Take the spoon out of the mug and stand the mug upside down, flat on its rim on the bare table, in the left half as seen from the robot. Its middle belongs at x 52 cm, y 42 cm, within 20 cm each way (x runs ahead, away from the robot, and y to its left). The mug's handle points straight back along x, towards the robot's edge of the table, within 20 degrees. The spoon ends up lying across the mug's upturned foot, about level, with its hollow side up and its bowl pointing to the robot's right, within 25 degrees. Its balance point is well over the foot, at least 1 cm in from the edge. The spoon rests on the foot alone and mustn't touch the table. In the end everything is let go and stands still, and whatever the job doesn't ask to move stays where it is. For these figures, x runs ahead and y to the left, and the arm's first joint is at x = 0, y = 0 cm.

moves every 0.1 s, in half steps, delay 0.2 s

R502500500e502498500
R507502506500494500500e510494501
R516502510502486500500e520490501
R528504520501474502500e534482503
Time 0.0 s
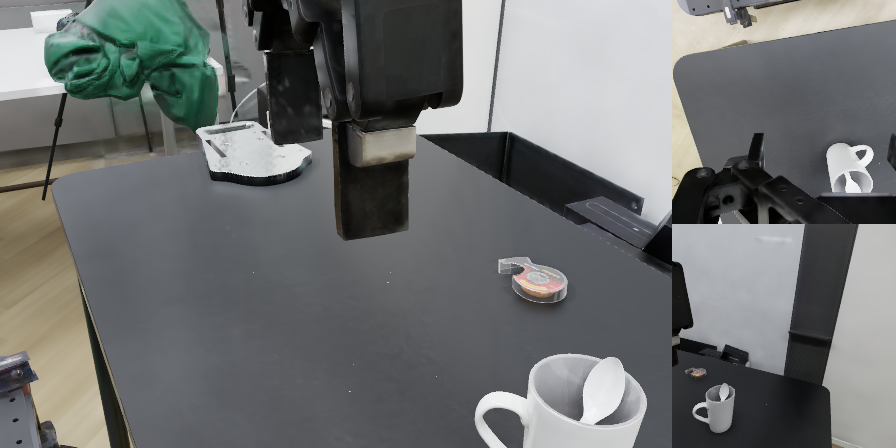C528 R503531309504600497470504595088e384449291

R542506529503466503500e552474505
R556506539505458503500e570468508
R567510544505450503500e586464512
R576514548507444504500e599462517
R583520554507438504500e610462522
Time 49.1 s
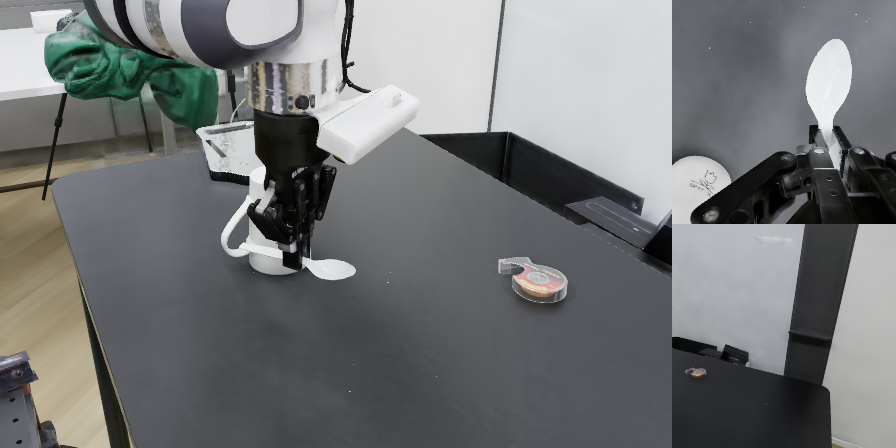C528 R492593412499600502446501416010e439450343

R487440583492538498491
R491454574492534498491
R495470577490532498491
R496484581491532496491
R495492583491532496491
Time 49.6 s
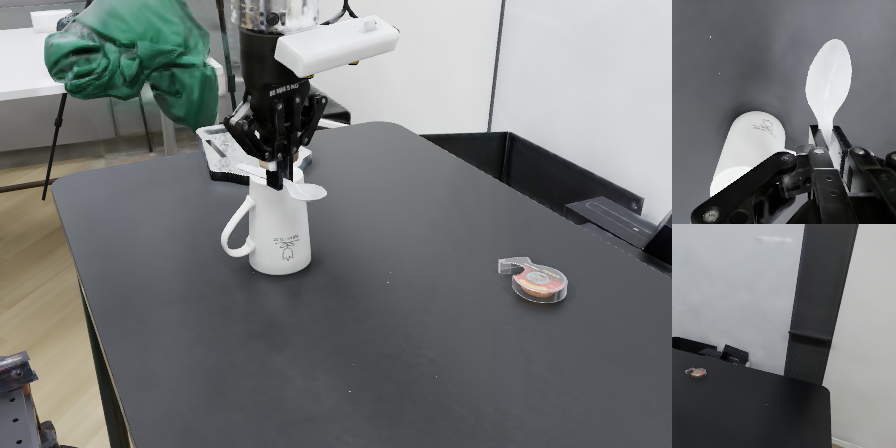C528 R487581430498600503429501429010e436451345

R494502587491532496491
R494508587490532498491
R496510581492530498491
R499510562492524498491
R499520545494520499491
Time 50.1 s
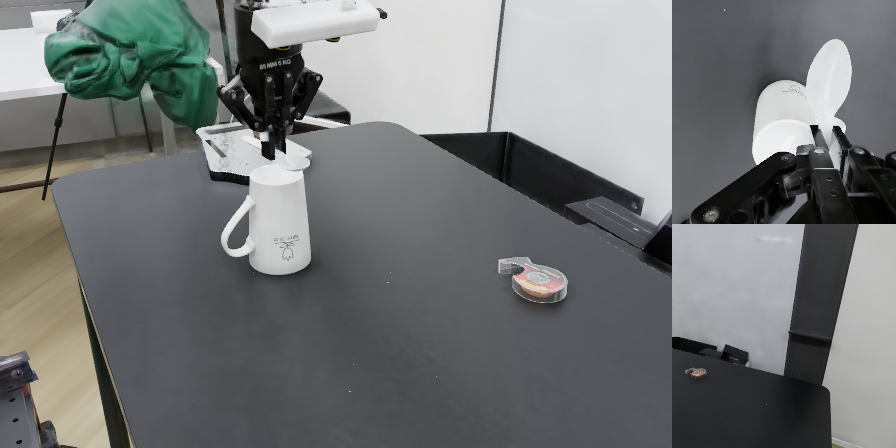C528 R484580446499600502418500443010e435456353

R500524533494516499491
R499526527494514499491
R498524522494512499491
R497518520494510499491
R497516514496508499491
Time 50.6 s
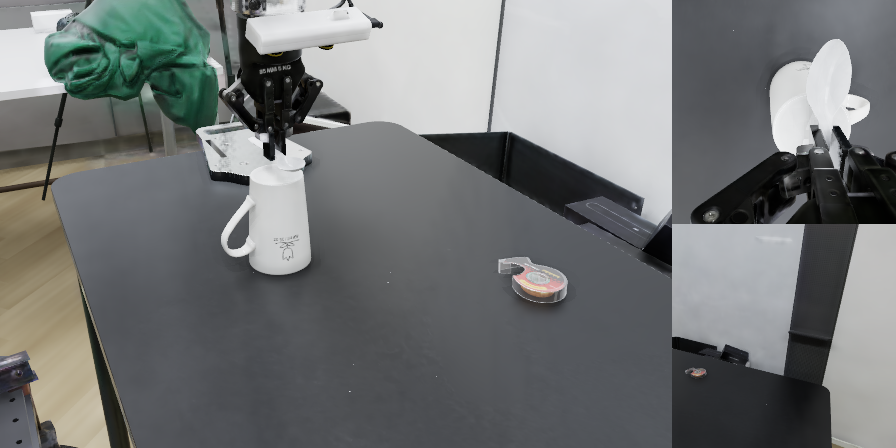C528 R484585453499600501414500449010e436461360

R498514508496508499491
R497514503496508499491
R500514502497506497491
R500514502497506497491
R499508504499506498491
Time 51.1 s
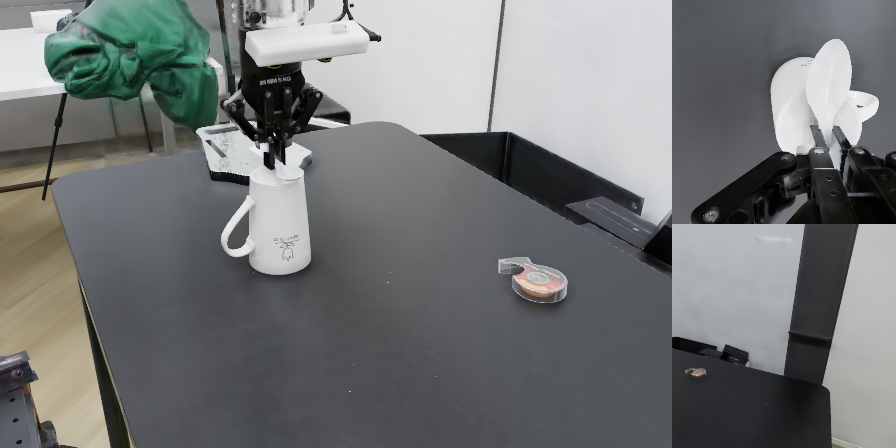C528 R484588454499600500413499450010e436464362

R501504504499506498491
R500500506499506498491
R500498506499506496491
R501498504499506496491
R501498504
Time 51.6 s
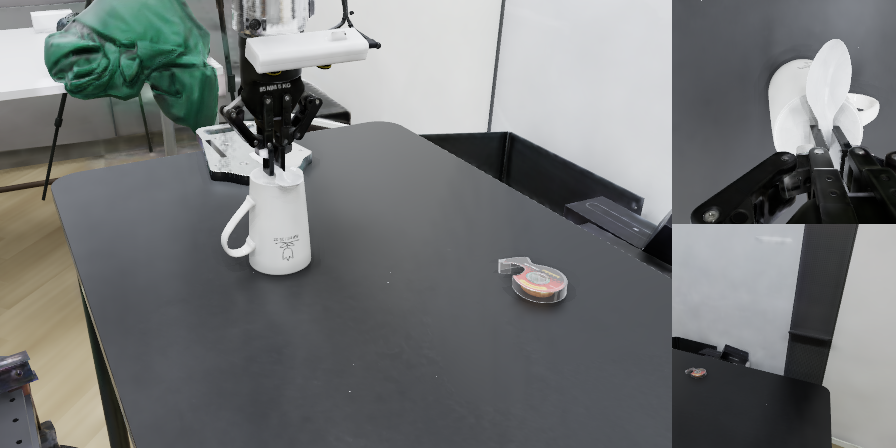C528 R483590454498600500413498450010e436464363

R501498502
R504498501
R506500500
R509500496
R509500496
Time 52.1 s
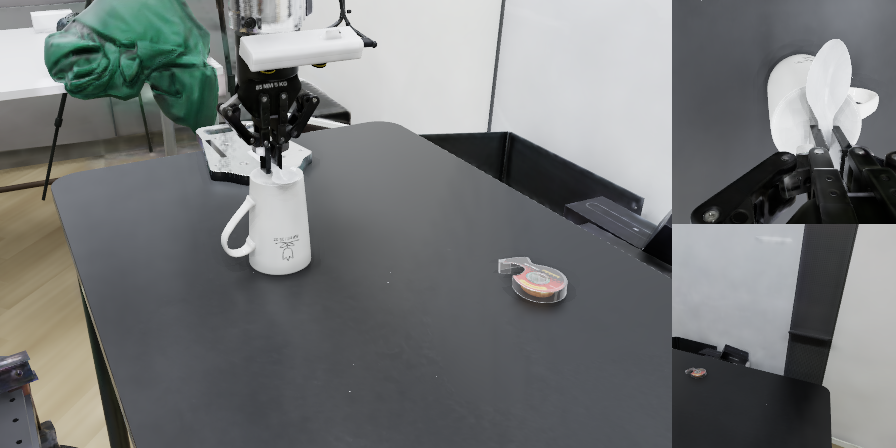C528 R482589455499600500412499453010e436465363

R507500498
hold
hold
hold
R498500500500498500531
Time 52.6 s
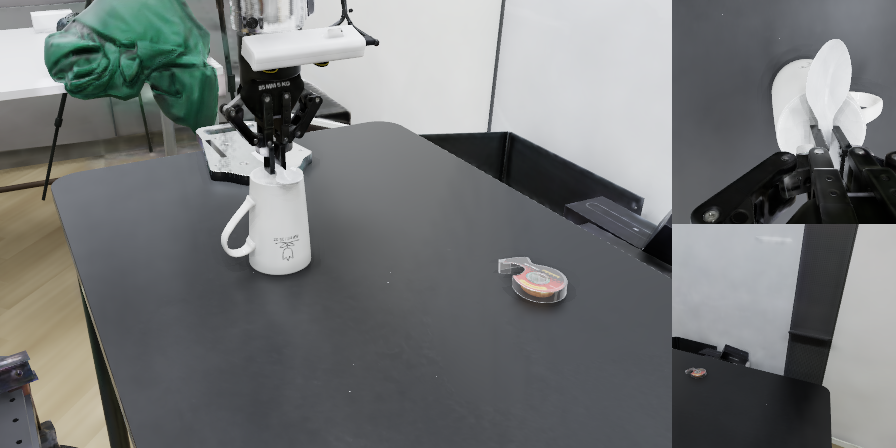C528 R484589455500600499412500452010e435465363

R498500500500498502531
R500500500500500502530
R500500500500500502520
R500482500500500502511
R499466498
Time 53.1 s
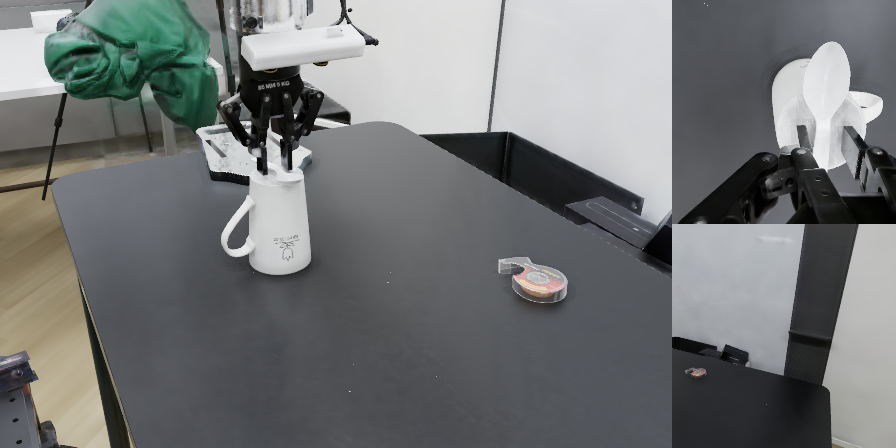C528 R484589455501600499412500452038e435465363

R500434494
R500408484
R504386468
R506378454
R505388448
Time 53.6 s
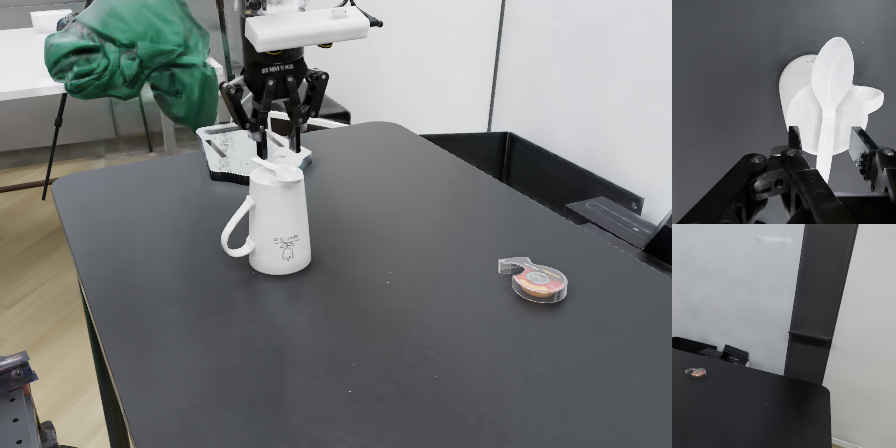C528 R486581456501600500412501452041e435462361

R504406443
R496442451
R490470458
R486490467
R485498471
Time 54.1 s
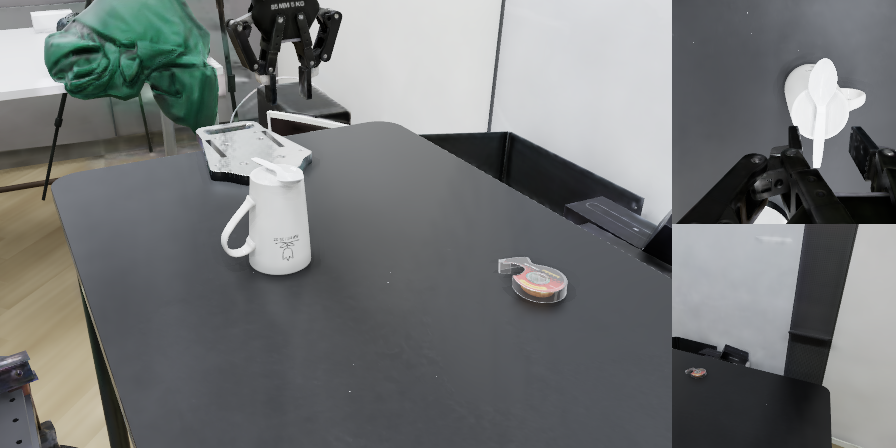C528 R489565452501600500412501453041e435456354

R486498476
R485494478
R487492480
R489490485
R492492492
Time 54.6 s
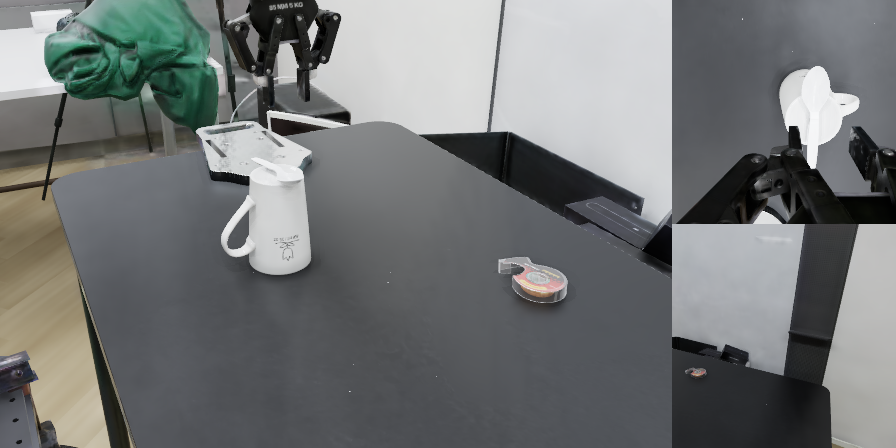C528 R488565449500600499412500453041e434455352

R494496499
hold
R500504502
R503506503
R503504503
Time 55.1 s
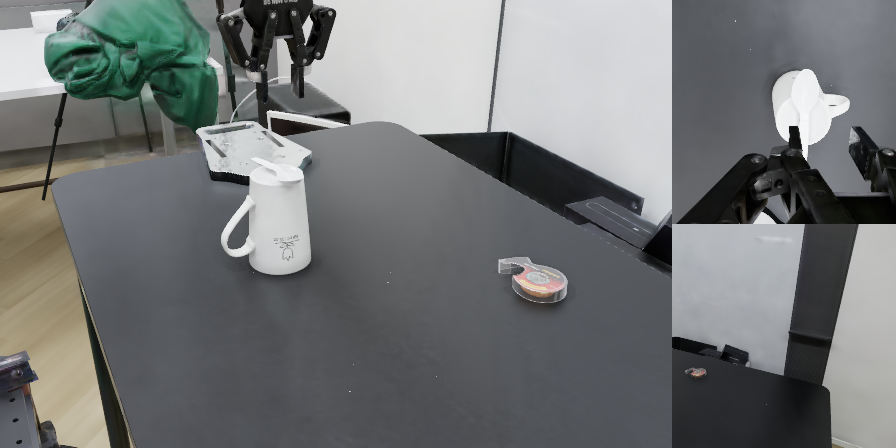C528 R487564448500600499412499452041e434454350

R505502503
R505502503
R505502503
R505502505
R503502505
R503502505
R503502505
R503502505
R503502505
R503502505
R503502505
R503500505
R501500504
hold
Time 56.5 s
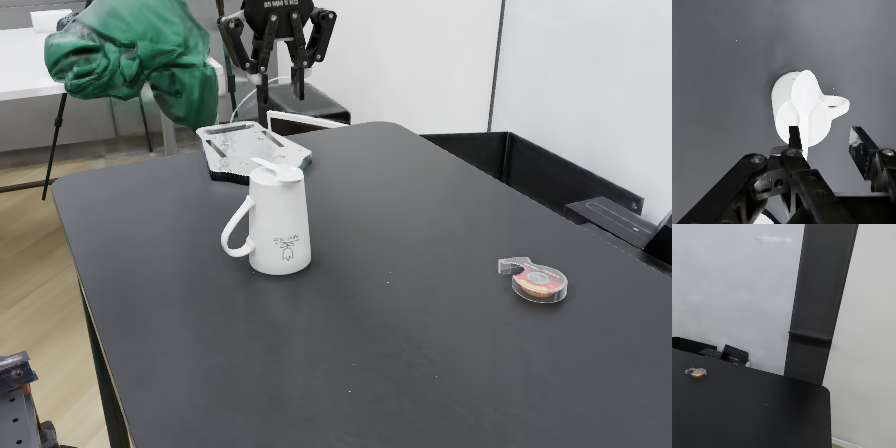C528 R487564448499600499412499452041e434454351

hold
hold
hold
hold
hold
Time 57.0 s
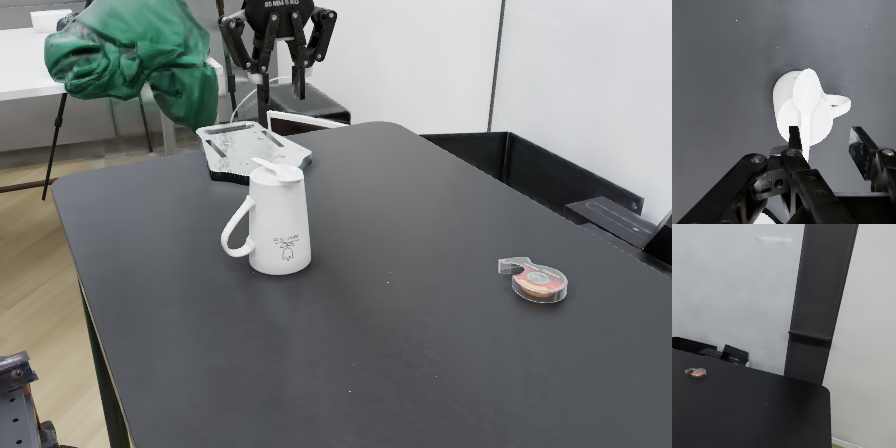C528 R487564448500600499412499452041e434454351

hold
hold
hold
hold
hold
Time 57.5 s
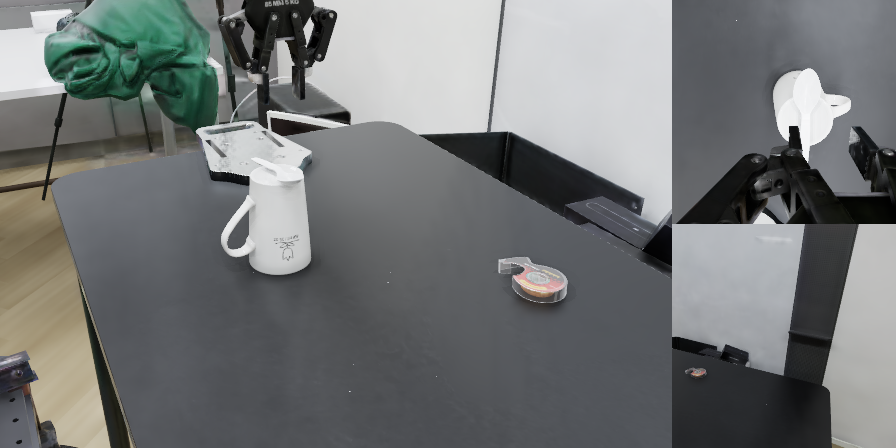C528 R487564448500600499412499452041e434454351

hold
hold
hold
hold
hold
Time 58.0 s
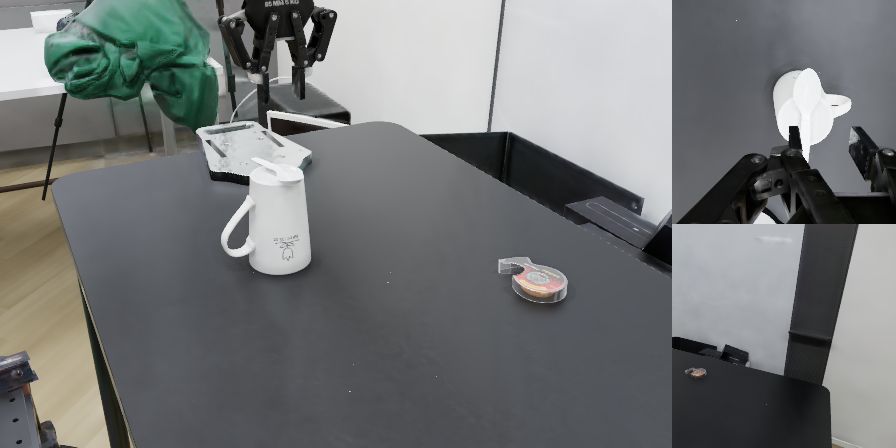C528 R487564448500600499412499452041e434454351

done
